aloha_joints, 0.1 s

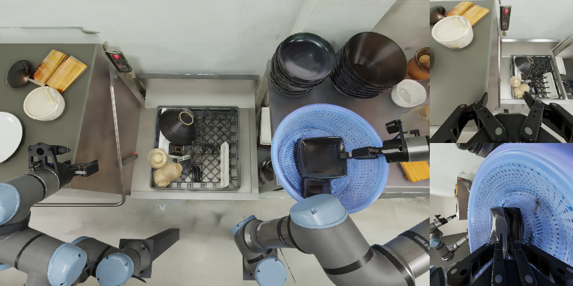R joints 29 -71 66 -39 -67 -74, 416 -544 502, 2 77 -63, 5 -63 -77, 19. L joints 72 -127 113 -102 -81 -17, 367 358 559, 47 2 -88, 2 -100 -1, 88. Camera 229 -89 1268, 29 1 -96, 2 -100 -1
[1.257, -2.225, 1.970, -1.775, -1.407, -0.299, 1.00, 0.506, -1.231, 1.160, -0.689, -1.163, -1.289, 0.22]

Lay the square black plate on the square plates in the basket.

[1.257, -2.225, 1.970, -1.775, -1.407, -0.299, 1.00, 0.496, -1.187, 0.966, -0.541, -1.173, -1.296, 0.22]
